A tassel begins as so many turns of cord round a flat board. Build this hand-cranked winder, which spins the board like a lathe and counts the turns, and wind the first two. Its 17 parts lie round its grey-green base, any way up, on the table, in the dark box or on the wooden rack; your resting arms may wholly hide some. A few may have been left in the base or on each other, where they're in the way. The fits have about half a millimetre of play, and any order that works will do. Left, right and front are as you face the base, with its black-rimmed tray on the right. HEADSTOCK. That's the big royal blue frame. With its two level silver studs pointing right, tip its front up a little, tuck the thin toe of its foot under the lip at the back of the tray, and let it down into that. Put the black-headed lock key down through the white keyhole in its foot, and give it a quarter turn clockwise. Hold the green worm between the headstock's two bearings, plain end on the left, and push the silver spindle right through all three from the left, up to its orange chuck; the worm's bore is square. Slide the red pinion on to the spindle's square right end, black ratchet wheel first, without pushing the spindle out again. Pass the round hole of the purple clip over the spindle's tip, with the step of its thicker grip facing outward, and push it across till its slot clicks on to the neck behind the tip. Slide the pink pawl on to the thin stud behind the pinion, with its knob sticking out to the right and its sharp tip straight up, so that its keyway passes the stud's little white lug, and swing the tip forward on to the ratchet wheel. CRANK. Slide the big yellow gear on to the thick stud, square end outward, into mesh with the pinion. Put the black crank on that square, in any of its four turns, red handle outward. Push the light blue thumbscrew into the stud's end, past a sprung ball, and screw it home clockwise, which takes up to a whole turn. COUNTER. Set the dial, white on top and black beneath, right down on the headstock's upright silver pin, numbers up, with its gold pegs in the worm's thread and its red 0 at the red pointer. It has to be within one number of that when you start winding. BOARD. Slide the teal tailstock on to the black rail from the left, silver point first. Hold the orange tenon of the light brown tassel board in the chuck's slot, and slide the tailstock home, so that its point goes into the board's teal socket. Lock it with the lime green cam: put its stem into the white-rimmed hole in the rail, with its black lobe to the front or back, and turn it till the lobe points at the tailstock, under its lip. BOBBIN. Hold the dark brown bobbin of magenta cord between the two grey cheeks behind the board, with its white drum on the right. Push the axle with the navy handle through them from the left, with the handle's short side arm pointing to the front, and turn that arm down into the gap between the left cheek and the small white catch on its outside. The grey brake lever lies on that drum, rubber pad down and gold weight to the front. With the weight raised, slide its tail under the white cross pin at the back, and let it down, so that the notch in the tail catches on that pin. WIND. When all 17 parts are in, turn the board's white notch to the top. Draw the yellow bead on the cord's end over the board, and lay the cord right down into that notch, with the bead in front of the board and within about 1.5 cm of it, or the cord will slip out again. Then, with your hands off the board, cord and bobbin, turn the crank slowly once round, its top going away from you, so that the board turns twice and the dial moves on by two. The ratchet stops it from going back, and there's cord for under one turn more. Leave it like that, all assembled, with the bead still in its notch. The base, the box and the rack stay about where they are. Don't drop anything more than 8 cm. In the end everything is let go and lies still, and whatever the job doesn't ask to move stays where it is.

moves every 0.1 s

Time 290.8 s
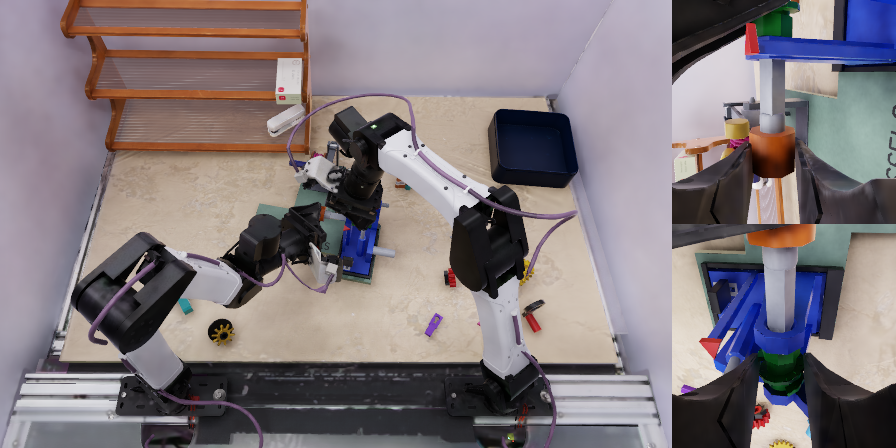C561 R517720368474596494519511598032 L498718373574531560492593463030

R500497500 L498496500
R501498501 L496497501
R501499502 L496497501500497500490
R501499502 L497497501501497500490
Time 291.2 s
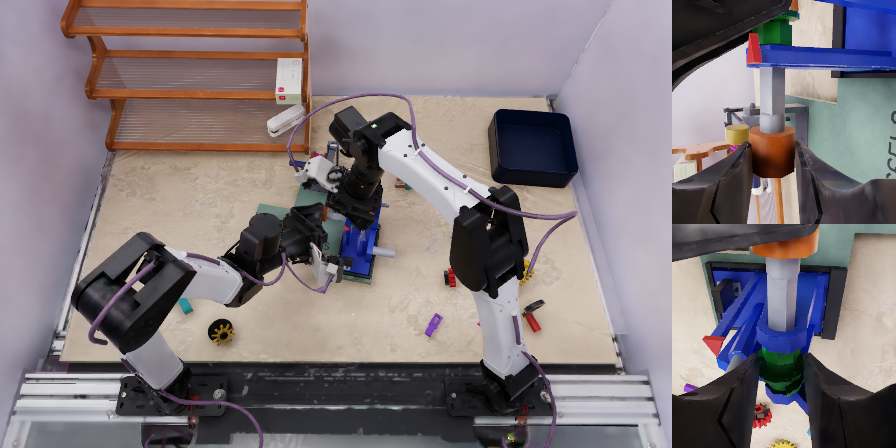C561 R516719368473596494519512598032 L499718372575531559492592463030

R500499502 L498497501501497500490
R500499502 L499497501501497501490
R501500502 L500498500
L501499500
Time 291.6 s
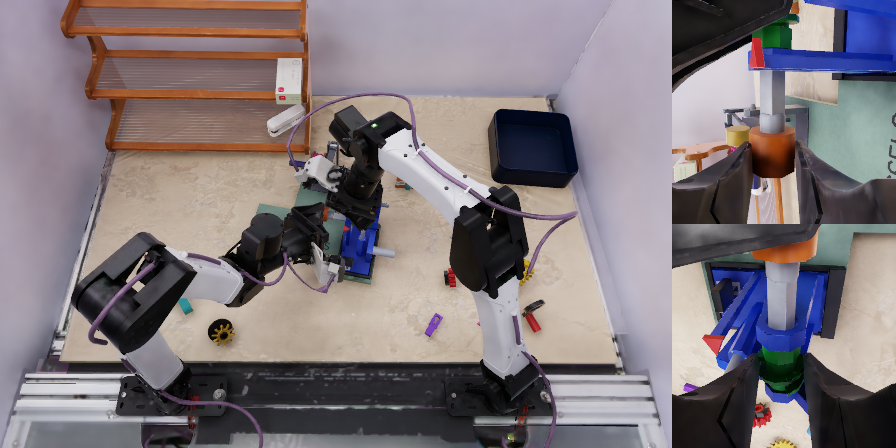C561 R516719368473596494519511598032 L499718372574531560492592463030

hold
hold
hold
hold
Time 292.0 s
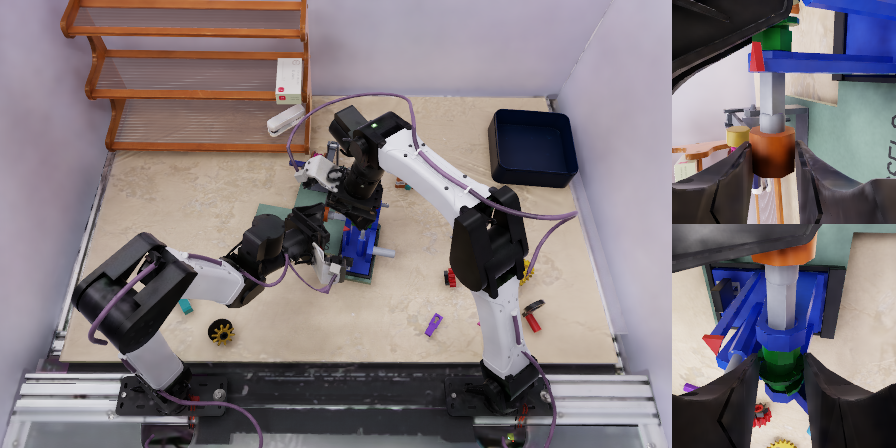C561 R516719368473596494519511598032 L500718372574531560492592463030

hold
L498500501
L498500501
L498500501
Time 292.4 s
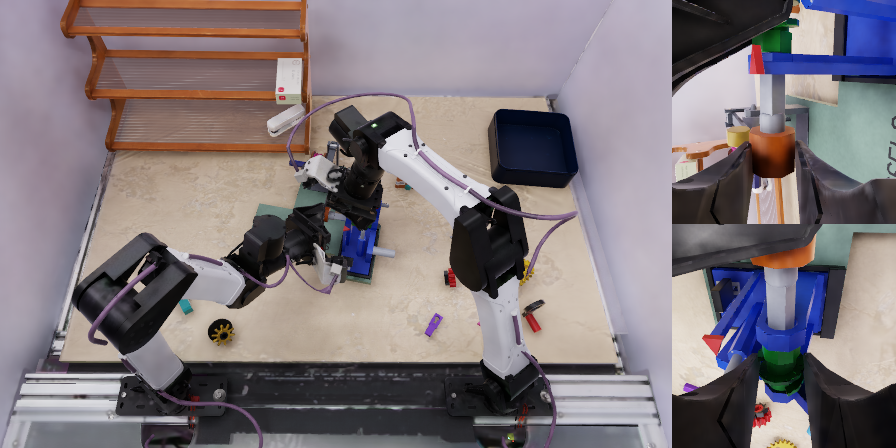C561 R516719368474596494519511598032 L500718372573531561492593463030

L498500501
L498500501
L498500501
L498500501
L498500501
R500501500501500500490 L500500501
R500502501502501500490 L502500501
L504500500
L506500500
